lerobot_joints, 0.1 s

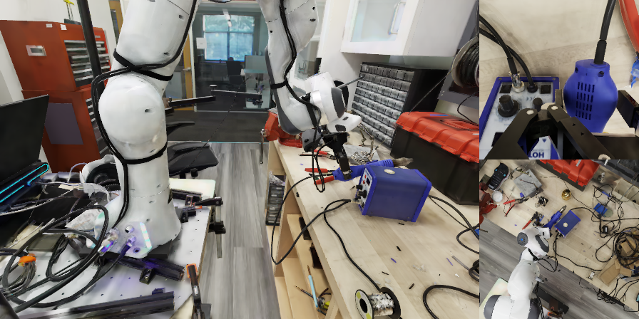R joints 22 24 -3 -124 -55 165 83, 594 218 82, 42 -9 -90, 21 98 1, 62. Camera 209 -479 465, 2 90 -44, 100 -1 3
{"j1.pos": 22.2, "j2.pos": 24.1, "j3.pos": -3.2, "j4.pos": -123.9, "j5.pos": -54.9, "j6.pos": 165.4, "j7.pos": 83.4, "grip.pos": 70}

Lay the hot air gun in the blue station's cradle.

{"j1.pos": 22.5, "j2.pos": 24.1, "j3.pos": -3.2, "j4.pos": -123.7, "j5.pos": -55.0, "j6.pos": 164.8, "j7.pos": 83.4, "grip.pos": 84}
